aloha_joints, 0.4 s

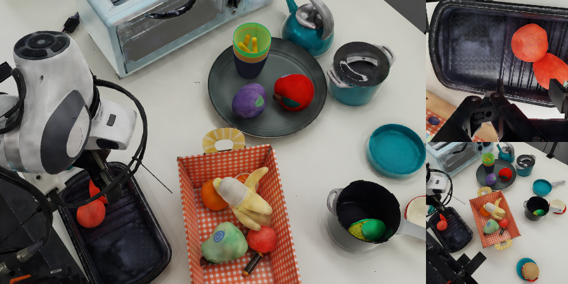R joints 6 5 16 -155 -22 153 46, 348 132 101, -6 -17 -98, 6 98 -17, 56. Camera 280 -258 960, 28 35 -89, 78 -63 0
[0.106, 0.095, 0.274, -2.697, -0.376, 2.664, 0.795, 0.63]

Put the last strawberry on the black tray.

[-0.083, 0.042, 0.118, -2.627, -0.137, 2.655, 0.443, 0.57]
